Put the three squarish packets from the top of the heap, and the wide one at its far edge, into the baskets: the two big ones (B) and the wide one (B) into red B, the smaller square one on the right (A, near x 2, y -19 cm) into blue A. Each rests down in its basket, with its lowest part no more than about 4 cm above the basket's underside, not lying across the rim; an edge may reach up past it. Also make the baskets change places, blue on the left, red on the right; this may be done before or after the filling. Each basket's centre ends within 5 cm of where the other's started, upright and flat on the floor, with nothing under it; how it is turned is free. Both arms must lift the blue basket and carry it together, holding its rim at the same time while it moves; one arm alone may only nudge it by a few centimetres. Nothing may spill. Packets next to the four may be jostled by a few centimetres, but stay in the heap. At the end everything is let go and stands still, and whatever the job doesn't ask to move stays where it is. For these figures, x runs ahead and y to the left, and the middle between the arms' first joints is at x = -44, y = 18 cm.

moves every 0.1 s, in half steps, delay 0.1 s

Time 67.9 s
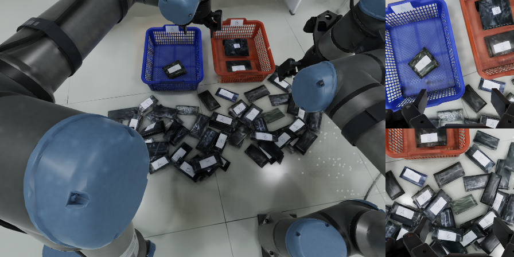C566 R577627350499597526600501500087 L501622397505597525598500482088

hold
hold
hold
hold
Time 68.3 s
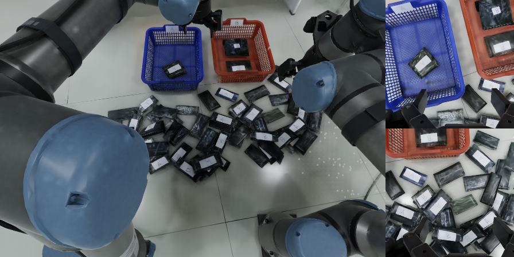C566 R577627350499597526600501500087 L501622397505597525598500482088

hold
hold
hold
hold
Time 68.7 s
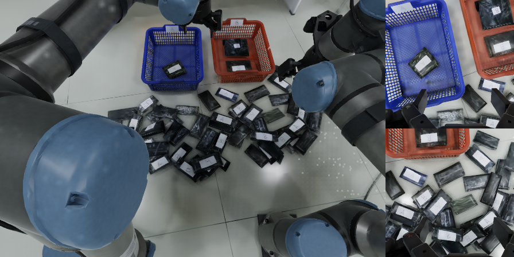C566 R577627350499597526600501500087 L501622397505597525598500482088

hold
hold
